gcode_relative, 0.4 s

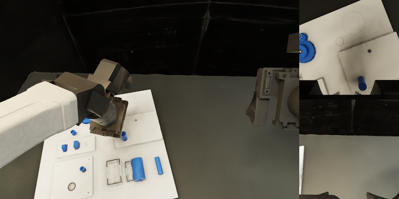R 336 -250 218, 73 -1 -68, -1 -100 0, 73. L 348 117 72, 35 3 -93, -13 -99 -9, 29. Camera 131 -18 539, 59 5 -80, 3 -100 -3

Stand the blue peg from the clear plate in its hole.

T2 G91 G1 X-0.5 Y0.7 Z-2.3 A0.2 B0.4 C-0.2 S28.5
